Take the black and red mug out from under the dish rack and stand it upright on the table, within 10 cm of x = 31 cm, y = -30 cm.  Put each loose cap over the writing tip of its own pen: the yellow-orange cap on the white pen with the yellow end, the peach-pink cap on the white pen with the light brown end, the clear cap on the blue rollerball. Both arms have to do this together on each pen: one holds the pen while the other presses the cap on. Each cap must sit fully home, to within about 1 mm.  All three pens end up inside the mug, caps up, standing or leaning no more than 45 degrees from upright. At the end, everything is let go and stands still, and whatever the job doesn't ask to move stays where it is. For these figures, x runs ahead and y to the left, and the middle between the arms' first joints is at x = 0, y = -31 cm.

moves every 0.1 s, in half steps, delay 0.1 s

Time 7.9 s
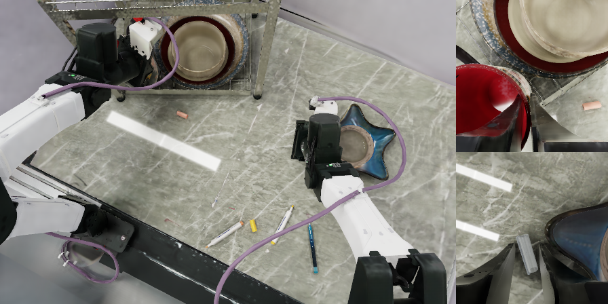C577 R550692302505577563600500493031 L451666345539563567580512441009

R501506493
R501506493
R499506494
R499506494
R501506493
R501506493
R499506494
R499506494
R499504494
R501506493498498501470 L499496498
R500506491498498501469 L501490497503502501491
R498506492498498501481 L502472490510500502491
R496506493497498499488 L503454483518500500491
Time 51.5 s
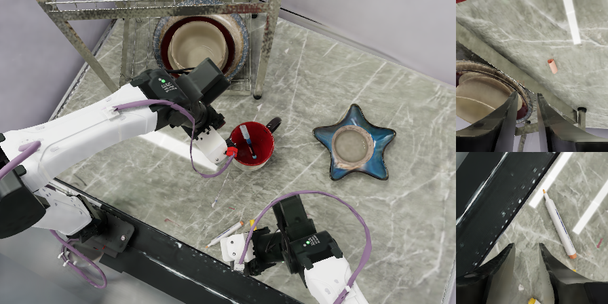C577 R503679231422560480479504598031 L481667313520597514427524436024

R465512519515456471500 L477536511463474456500
R470512517513458471500 L480534510466476457500
R483510506509468478500 L491526500472482465500
R494510501506476481500 L497526495474486470500
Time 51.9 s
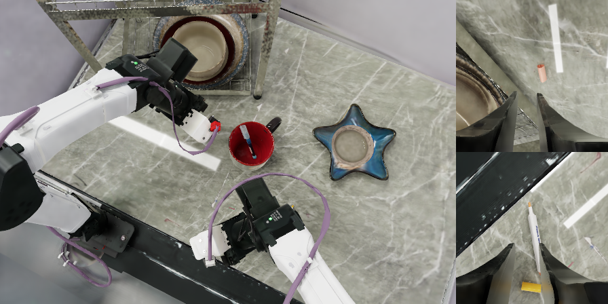C577 R495680236435570470458500591031 L473674318534594504442524422024

R502510495503482483500 L503526492474490475500
R500508496502484486500 L500530491475490477500
R498506496501486488500 L494528492477490480500
R499506494500488491500 L497522488480492483500
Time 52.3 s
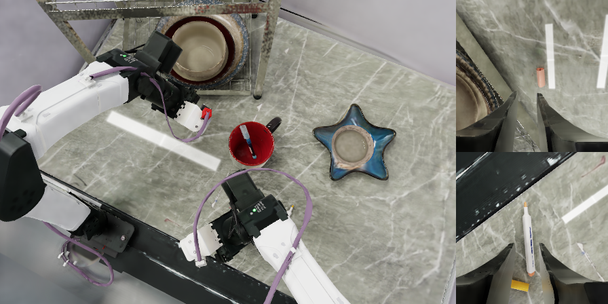C577 R493680238442575467450500586031 L471677320544590498450523417024

R501504493501492493500 L504514485484496486500
R503504492499494494500 L504514485485496487500
R503504492499496494500 L502516486483496488500
R501502493 L498520487482494486500
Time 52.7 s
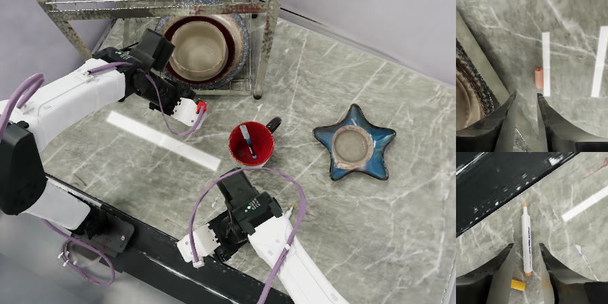C577 R493680238445576465447500585031 L470679321548588496453521414024

R501504493 L497518486483494488500
R502504490 L501512484488496488500
R501502493 L506506481489498492500
R502502495 L508506480490500494500
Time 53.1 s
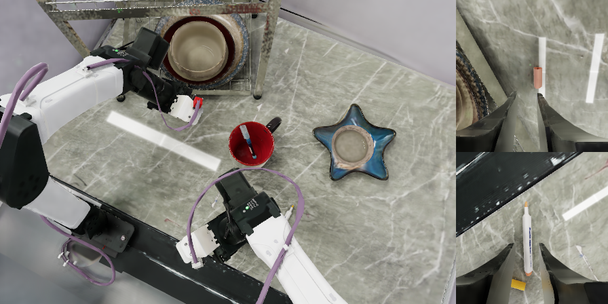C577 R493681238447577465446501584031 L469681322550586494457519412024

L508504480490500494500
L506504481492500493500
L506504484493500495500
L503504488494500496500
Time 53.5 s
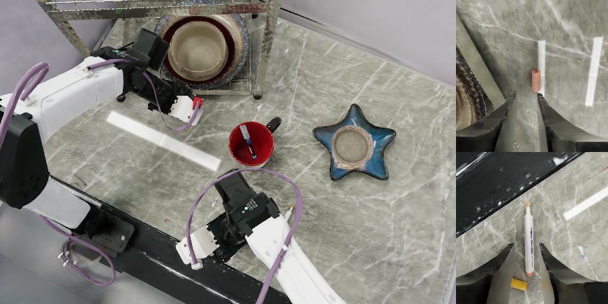C577 R493681237447577465446501584031 L469681321552585492457518412024

L502498495
hold
hold
hold
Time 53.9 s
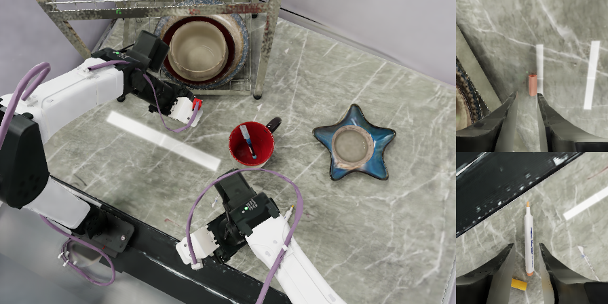C577 R493681237447577465446501584031 L470681320553584490457517412024

hold
R497514499 L496512502
R495528498 L495526503
R491554495500498500500 L494550505501498502500
R490574494 L493572508
R495572494 L498564510
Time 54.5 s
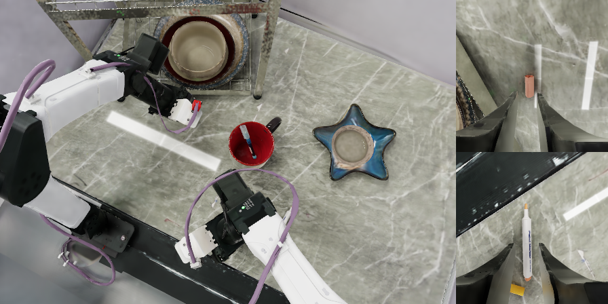C577 R492684237448577464445502583031 L469685319553584489457516411024

R495556498 L501548515
R495528504 L505520520508500498500
R496514506504502505500 L504506518508500498500
R500508500 L503506512
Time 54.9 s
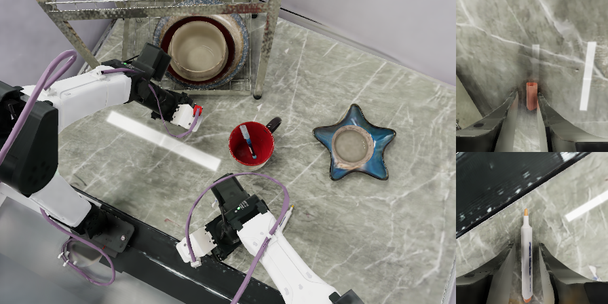C577 R492692236448577463444502583031 L469692319553584489458515411024

R503508496 L502506508
R504508494 L500508504
R504508494 L500506504
R505506496 L498506505
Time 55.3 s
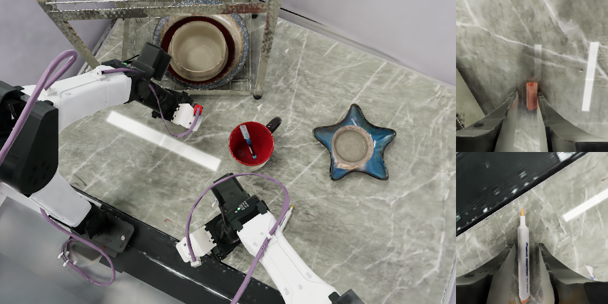C577 R491692237448577464444501583030 L469692320553584490458517411024

R505506493 L497506504
R505506493497502499470 L497508504501500502475
R505506493497502499470 L497508504501500502475
R507506492497500499482 L496508502501500502486
